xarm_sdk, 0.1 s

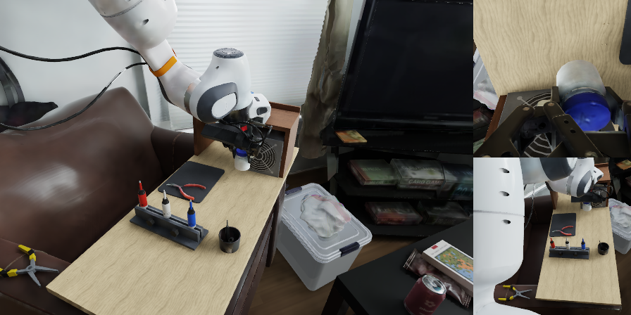R 731 -169 309, 30 -4 -95, 13 99 0, 50. Camera 45 -392 744, 81 29 -52, 36 -93 4
arm.set_servo_cartesian([731.3, -169.0, 308.7, 179.9, 17.8, 172.4])
arm.set_gripper_position(477)

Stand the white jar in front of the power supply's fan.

arm.set_servo_cartesian([744.1, -197.2, 291.2, 180.1, 17.4, 177.4])
arm.set_gripper_position(93)
